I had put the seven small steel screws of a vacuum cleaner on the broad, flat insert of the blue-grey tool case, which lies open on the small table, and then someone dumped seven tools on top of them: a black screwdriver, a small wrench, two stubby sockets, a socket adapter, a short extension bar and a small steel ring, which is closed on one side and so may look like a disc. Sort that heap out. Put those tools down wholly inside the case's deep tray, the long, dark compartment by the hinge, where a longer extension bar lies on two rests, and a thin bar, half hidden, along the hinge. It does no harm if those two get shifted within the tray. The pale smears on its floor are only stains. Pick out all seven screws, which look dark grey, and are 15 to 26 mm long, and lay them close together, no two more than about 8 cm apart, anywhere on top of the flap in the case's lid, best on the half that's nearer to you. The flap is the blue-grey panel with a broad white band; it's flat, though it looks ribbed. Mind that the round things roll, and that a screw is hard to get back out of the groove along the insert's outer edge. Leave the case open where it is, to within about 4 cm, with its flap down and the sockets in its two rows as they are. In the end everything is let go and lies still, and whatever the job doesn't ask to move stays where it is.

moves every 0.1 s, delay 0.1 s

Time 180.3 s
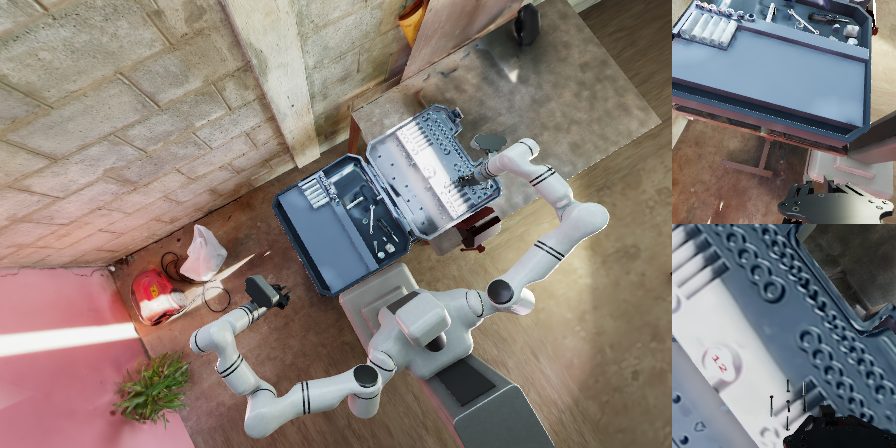C583 R622758322500600500600500492001e650666278 L459742225535591521570490429019e457677165

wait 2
R501508500
R501515500
R501513499
R501507499
R501502500499500499514
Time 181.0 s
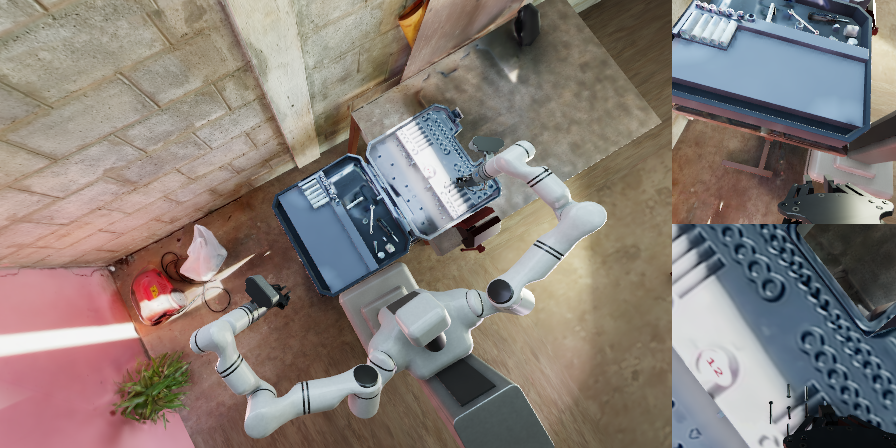C583 R622761322499600501600501492001e650668278 L459742225535591521570490429019e457677165

R502500499499500499509
R500495500500500500506
R500491500
R500484501500499500519
R500480501500499500519
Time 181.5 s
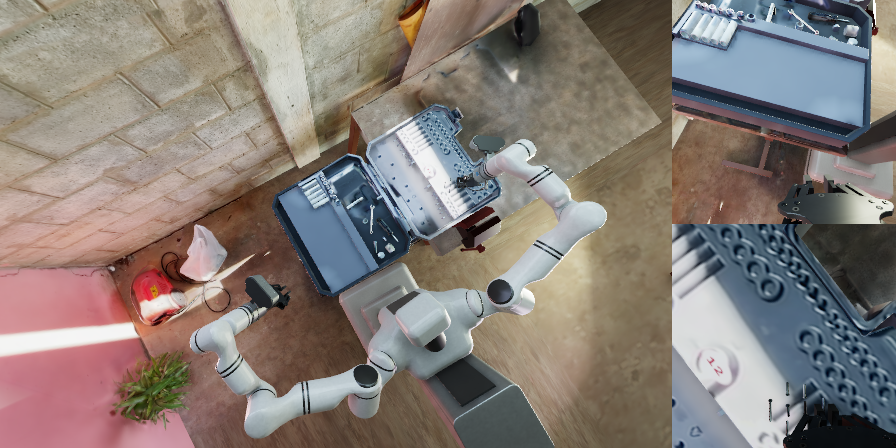C583 R622759322500600500600500492014e650667278 L459742225535591521570490429019e457677165

R500487501501500500512
R500496500
hold
hold
hold
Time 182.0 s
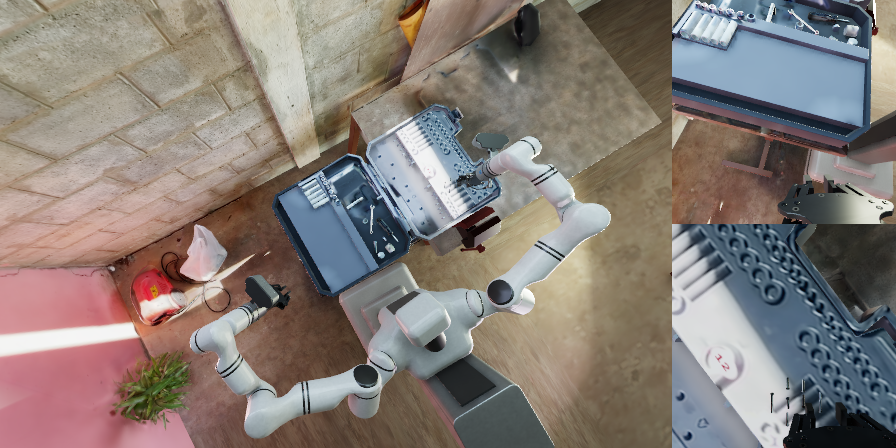C583 R622755322500600500600500492029e649665277 L459742225535591521570490429019e457677165

R491492494e499496499
R474473481499500501500e497488496
R465459471e496481492
R475466475501499500500e497484492
R491485488e499492496
R500497497
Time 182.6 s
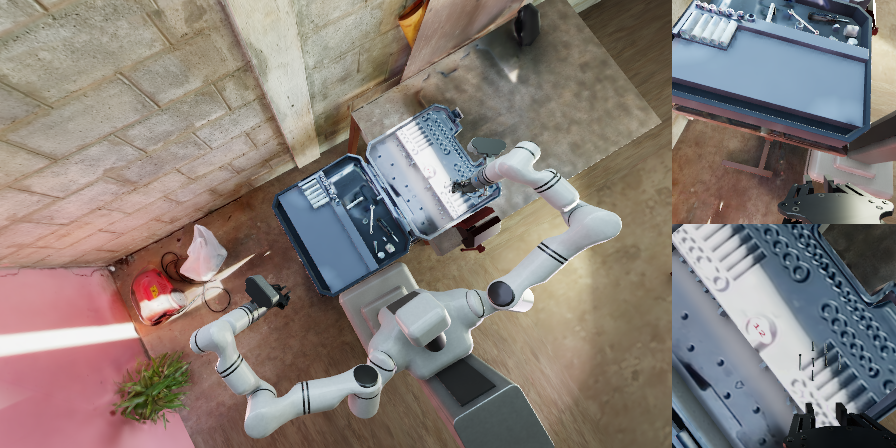C583 R611743312499600500600501491029e648660275 L459742225535591521570490429019e457677165

hold
hold
hold
hold
hold
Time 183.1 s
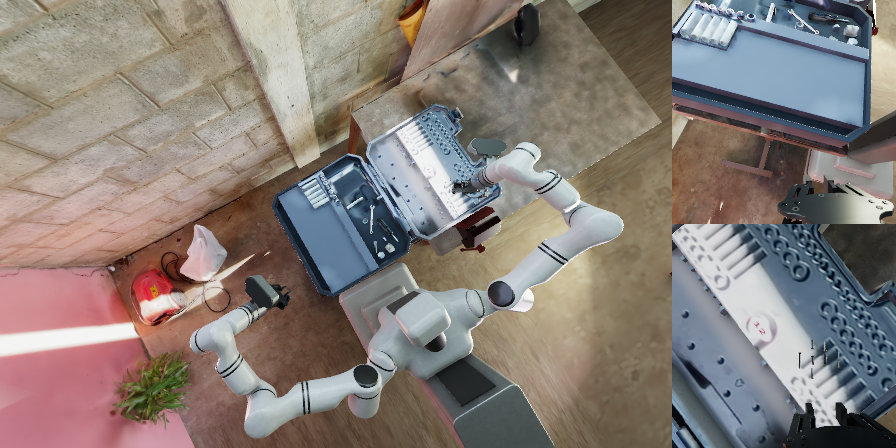C583 R611742312499600500600501492029e649659275 L459742225535591521570490429019e457677165

hold
hold
hold
hold
hold
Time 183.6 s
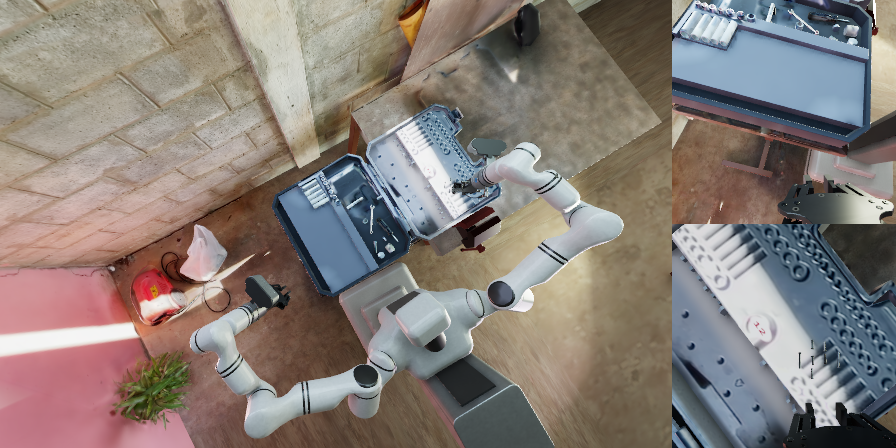C583 R611742312499600500600501492029e649659275 L459742225535591521570490429019e457677165

hold
hold
hold
hold
hold
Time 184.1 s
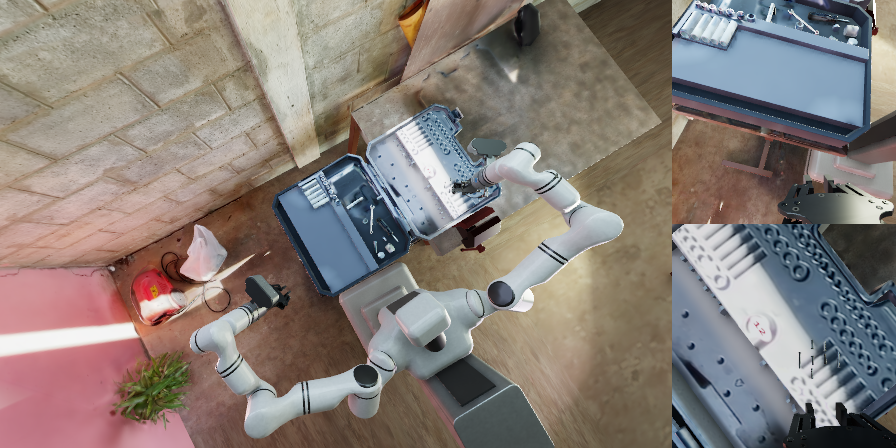C583 R611742312499600500600501492029e648659275 L459742225535591521570490429019e457677165

done
